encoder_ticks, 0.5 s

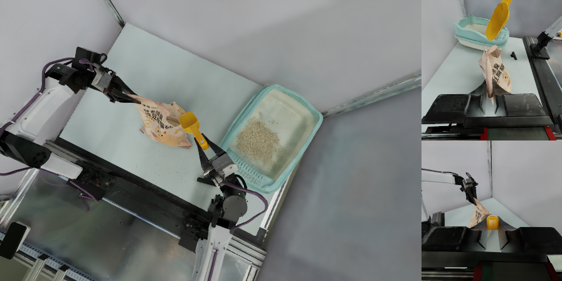R joints 7 74 57 32 -51 12, 358 -124 384, 51 84 16, 85 -52 1, 21. L joints 3 109 94 -52 80 64, 402 172 249, 13 -98 -16, -99 -14 6, 11. Camera 313 -176 907, 11 4 -99, 44 -90 1
2125,2893,2697,2413,1473,2180,21,2084,3285,3112,1452,2957,2775,11

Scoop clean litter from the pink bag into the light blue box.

2137,2913,2683,2437,1478,2179,0,2082,3269,3102,1488,2946,2768,0
